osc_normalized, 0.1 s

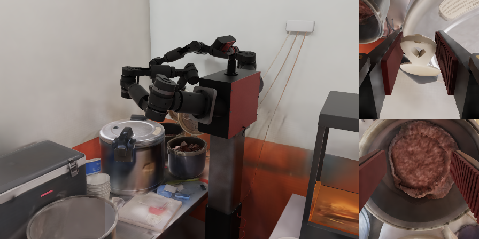R 620 -292 299, -3 -14 -99, -40 -90 14, 61. L 358 -14 432, 56 -9 -82, 0 99 -11, 31. Camera -763 1386 1045, 55 -76 -34, -81 -59 0

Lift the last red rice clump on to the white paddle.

[0.000, 0.000, 0.000, 0.000, 0.000, 0.000, -0.45, 0.012, 0.021, -0.010, -0.004, -0.006, 0.012, 1.00]
